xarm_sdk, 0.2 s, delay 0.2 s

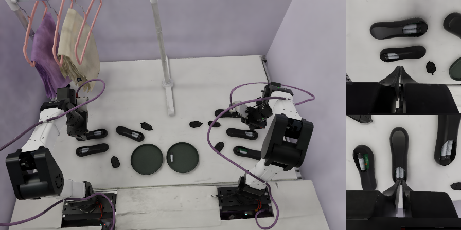R 275 -380 71, 8 32 -94, 98 -21 1, 4. L 256 333 101, 22 0 -98, 3 -100 1, 3. Camera -166 -26 967, 50 -1 -86, -5 -100 -1
right.set_servo_cartesian([274.9, -379.7, 71.4, 179.6, -19.1, 78.0])
right.set_gripper_position(37)
left.set_servo_cartesian([256.4, 332.8, 101.4, 179.5, -12.7, 1.6])
left.set_gripper_position(31)

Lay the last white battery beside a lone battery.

right.set_servo_cartesian([272.0, -370.3, 73.3, 180.6, -18.2, 75.6])
right.set_gripper_position(214)
left.set_servo_cartesian([256.5, 332.6, 101.3, 179.5, -12.7, 1.6])
left.set_gripper_position(33)
